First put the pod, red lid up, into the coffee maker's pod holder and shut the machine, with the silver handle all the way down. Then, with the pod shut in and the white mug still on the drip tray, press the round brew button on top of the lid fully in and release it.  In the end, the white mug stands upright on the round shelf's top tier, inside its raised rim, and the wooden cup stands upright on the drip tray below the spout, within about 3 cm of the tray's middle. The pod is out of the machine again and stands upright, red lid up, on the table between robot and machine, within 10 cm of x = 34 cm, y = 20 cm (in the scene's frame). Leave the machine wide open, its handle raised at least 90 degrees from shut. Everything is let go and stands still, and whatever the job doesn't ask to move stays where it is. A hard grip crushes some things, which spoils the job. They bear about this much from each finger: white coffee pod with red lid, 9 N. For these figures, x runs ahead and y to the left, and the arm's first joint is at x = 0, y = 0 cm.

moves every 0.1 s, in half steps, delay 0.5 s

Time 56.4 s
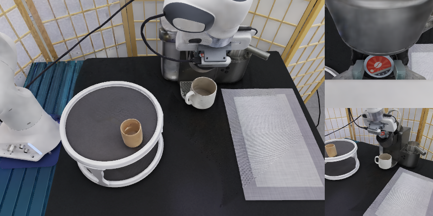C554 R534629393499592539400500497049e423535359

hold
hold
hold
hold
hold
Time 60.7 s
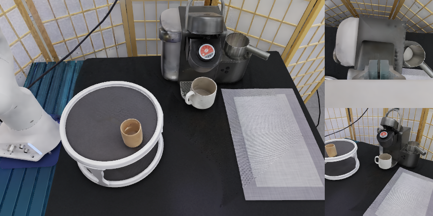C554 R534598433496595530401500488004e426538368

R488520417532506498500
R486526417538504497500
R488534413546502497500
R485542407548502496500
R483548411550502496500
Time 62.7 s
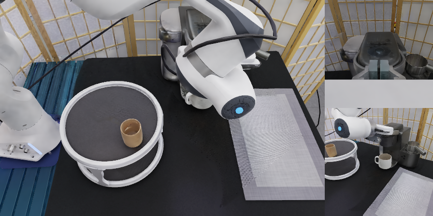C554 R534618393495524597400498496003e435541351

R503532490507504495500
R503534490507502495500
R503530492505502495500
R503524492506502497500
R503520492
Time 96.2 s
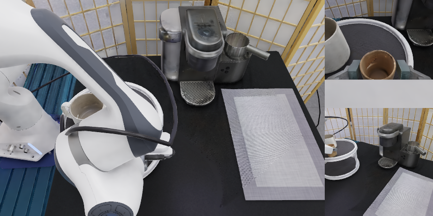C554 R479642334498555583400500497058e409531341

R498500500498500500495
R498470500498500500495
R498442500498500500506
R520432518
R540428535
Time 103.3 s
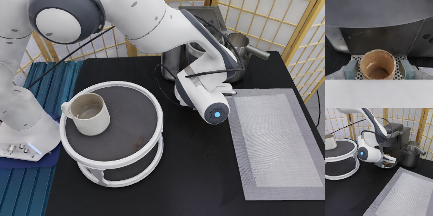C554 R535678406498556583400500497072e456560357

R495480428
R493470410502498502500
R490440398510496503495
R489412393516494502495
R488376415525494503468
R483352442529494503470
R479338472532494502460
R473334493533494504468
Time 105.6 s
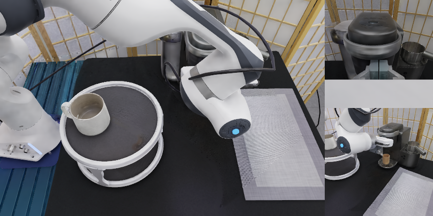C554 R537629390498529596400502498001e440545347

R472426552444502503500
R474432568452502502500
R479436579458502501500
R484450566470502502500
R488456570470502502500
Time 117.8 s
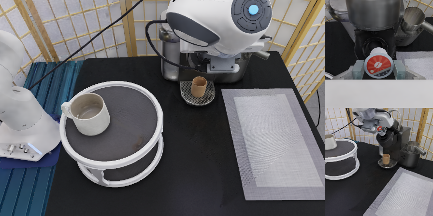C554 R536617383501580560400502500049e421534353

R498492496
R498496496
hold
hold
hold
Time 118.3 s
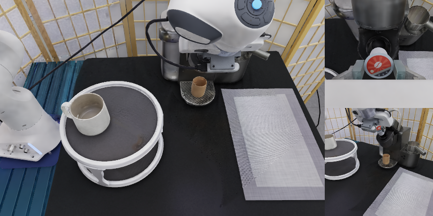C554 R534617382498582558400501496049e421534353

hold
hold
R471512495494490497500
R442522491487478493500
R435522492487476491500
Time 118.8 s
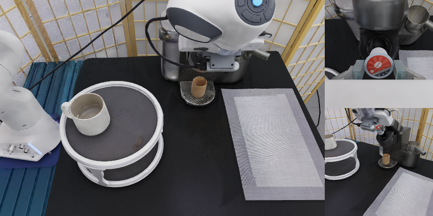C554 R534616382498582557400500497049e420534353

R417524494486470488500
R407524493484466484500
R417522494486468486500
R413524494484468484500
R412528492481466480500
R423526495484468482500
R418530502484466482500
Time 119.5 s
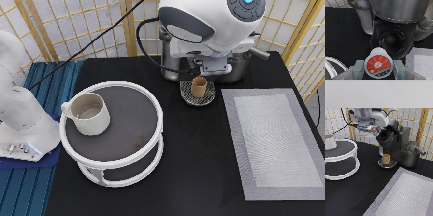C554 R524620379492587549401501483049e415532354

R414530504483464480500
R428528507486470482500
R425530515486470482500
R422532523486466482500
R432528524488470481500
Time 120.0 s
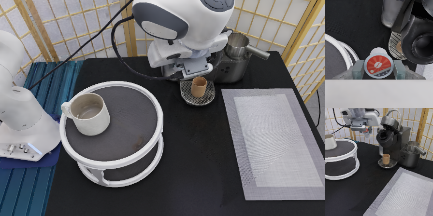C554 R511623377488591539406503466049e405530354

R432532534488470481500
R433534542486470482500
R439532542488472483500
R439534550488472483500
R442534555488472483500
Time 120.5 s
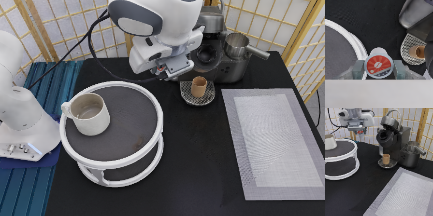C554 R497630379488596527415504447049e394529356

R443534559488474485500
R443534565490474485500
R446534569490476485500
R448536571490478485500
R462526553492484487500
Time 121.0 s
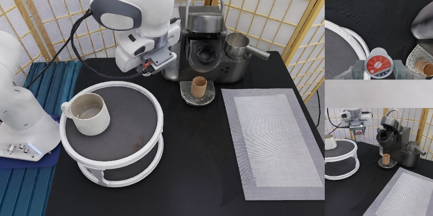C554 R487635386489598518423503436049e387529357

R462526553492486487500
R462530557492484487500
R459536565490482487500
R458550569491482489500
R462562569493482491500
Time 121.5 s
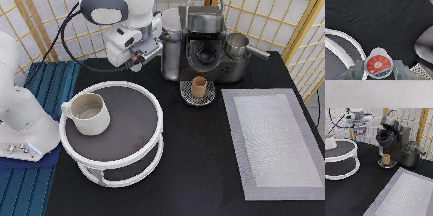C554 R476643400492599509435502424049e383529359

R473560558495486493500
R485576546498488496500
R493590539500492498500
R498578531502494500500
R503588524
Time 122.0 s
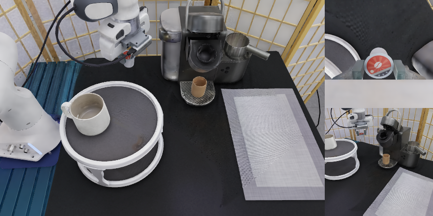C554 R468649411498600501443500418049e384529361

R508594519
R510580515
R508586515
R506584517
R508580519
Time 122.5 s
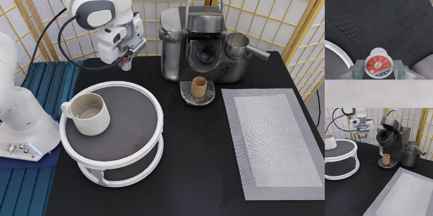C554 R465661416500600498447499415049e394530365

R509574521506500501500
R511564521506500503500
R509554521506500503500
R507546523506500501500
R505538524
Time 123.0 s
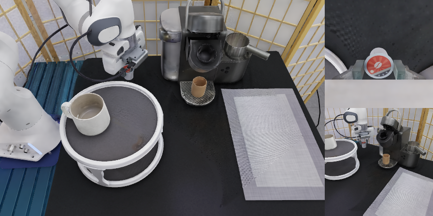C554 R466674416501600497448498415049e410532367

R503534524
R501526522
R500526520
R500528520
R500528518
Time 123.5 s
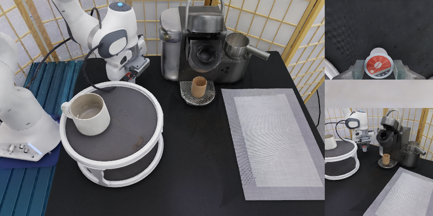C554 R467683416500600498447498415049e421536368

R500524518
R500520518
R500516518
R502514518
R500512518
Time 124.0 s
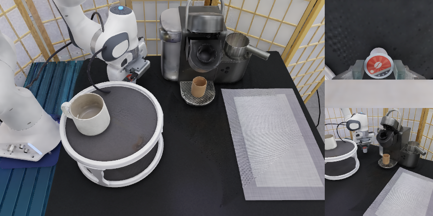C554 R467685416500600498447498415049e424537369

R500512514
R499510510
R500506504
hold
hold
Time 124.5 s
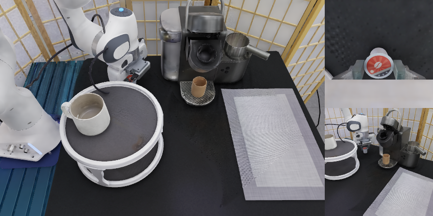C554 R467686417500600498447499415049e426538370

hold
hold
R500500498500500500525
R500500498500500500525
R500498498500500500513
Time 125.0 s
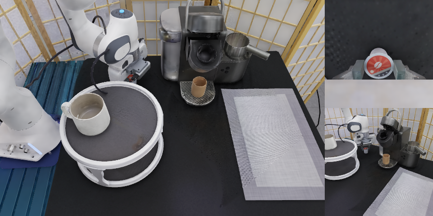C554 R467688419500600500448500415049e428539371

R498498500
hold
hold
R498482500
R498466500
R498432498
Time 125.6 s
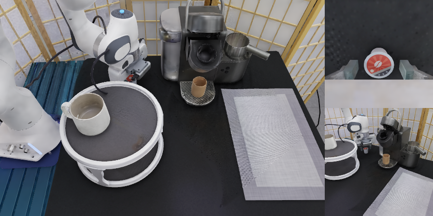C554 R467688419500600500448500415072e427539371

R501398494
R502366486
R499348478494496497500
R493340475493496495500
R489342473493496495500
R487384475496496497500
R484428482
R483466490
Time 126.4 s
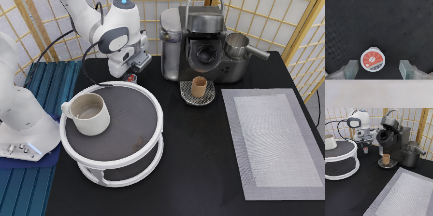C554 R469675422498600503446501416072e416534368

R481490492
R481496492
R485494494
R491490495
R496488497
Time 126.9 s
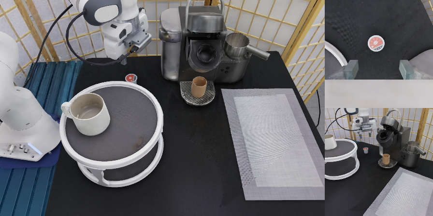C554 R470656419501600499447500415072e394529365

R498490498
R498494498
hold
hold
hold
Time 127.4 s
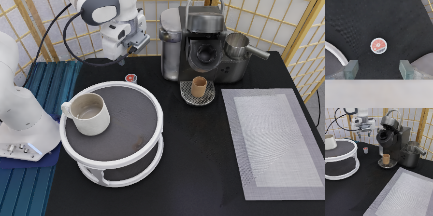C554 R468656419499600500448499415072e392529365

hold
hold
hold
hold
hold
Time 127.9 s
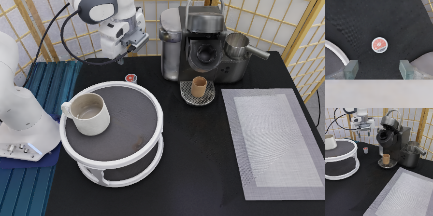C554 R467655418499600500448499414072e390529365

hold
hold
hold
hold
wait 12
R502500504
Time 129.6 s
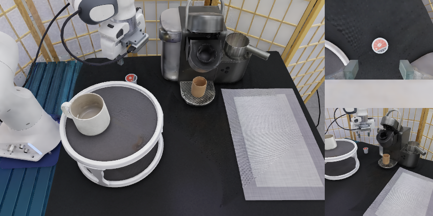C554 R467655418499600499448499414072e390529365

done
